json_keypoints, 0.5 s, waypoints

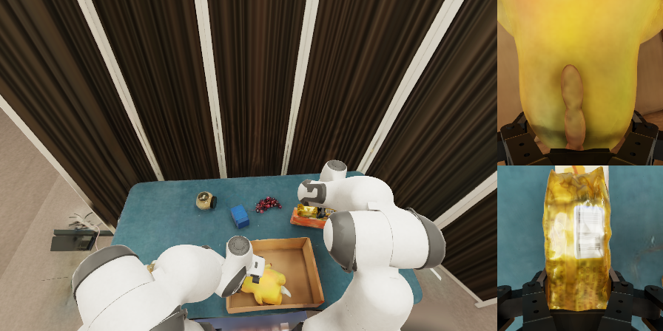R 499 -312 121, 0 -1 -100, -99 17 0, 47. L 216 52 67, -1 1 -100, -98 20 1, 71. Camera -75 12 1107, 66 1 -75, 0 -100 -1
{"right": {"points": [499.6, -310.7, 241.3, 532.1, -317.3, 121.2, 466.2, -306.1, 121.4]}, "left": {"points": [217.1, 50.6, 187.0, 171.8, 61.1, 67.4, 260.9, 42.9, 66.7]}}

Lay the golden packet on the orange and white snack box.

{"right": {"points": [498.0, -310.6, 241.6, 530.4, -317.1, 121.6, 464.9, -306.0, 121.7]}, "left": {"points": [223.0, 48.2, 179.7, 197.7, 53.3, 59.7, 248.4, 42.6, 59.7]}}
